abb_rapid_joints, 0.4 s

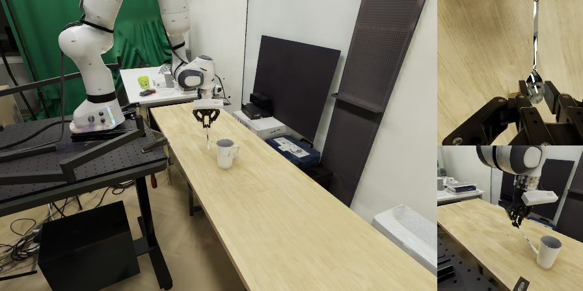R joints -34 34 15 -141 -14 174 -73, 445 -94 157, 4 11 -99, -91 41 1, 23. Camera -55 -1130 685, 42 76 -49, 88 -48 0
MoveAbsJ [-34.4,34.3,15.3,-141.0,-13.8,174.1,-73.4], vmax, fine, tool0;
g_MoveTo 22.5;

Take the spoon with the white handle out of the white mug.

MoveAbsJ [-8.1,43.5,-2.7,-135.1,-13.7,178.0,-60.6], vmax, fine, tool0;
g_MoveTo 0.0;
